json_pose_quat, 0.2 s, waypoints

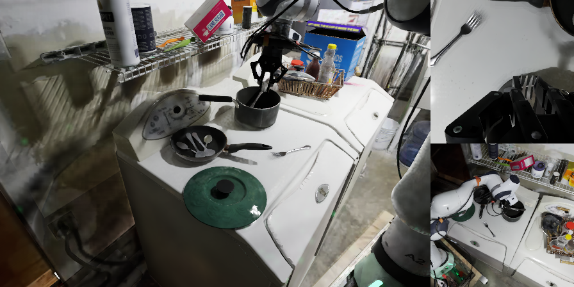R 575 -115 186, -12 25 -96, 83 55 4, 24. Camera 13 533 548, 64 -50 -58, -60 -80 2
{"arm": {"position": [0.575, -0.115, 0.186], "rotation": [0.116, -0.467, -0.873, -0.083], "gripper": 0.024}}

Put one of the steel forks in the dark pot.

{"arm": {"position": [0.614, -0.107, 0.190], "rotation": [0.163, -0.551, -0.809, -0.125], "gripper": 0.001}}
